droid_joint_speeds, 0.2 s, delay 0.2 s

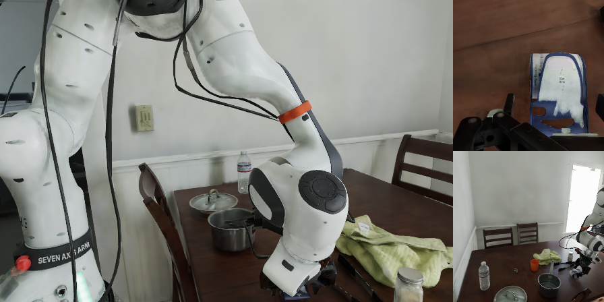R joints -36 30 -14 -131 64 137 30, 357 -313 34, 35 36 -87, 71 -70 -1, 88. Camera -135 -625 483, 68 70 -22, 71 -71 -4

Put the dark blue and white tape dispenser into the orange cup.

[0.00, 0.00, 0.00, 0.00, 0.00, 0.00, 0.00, 0.45]
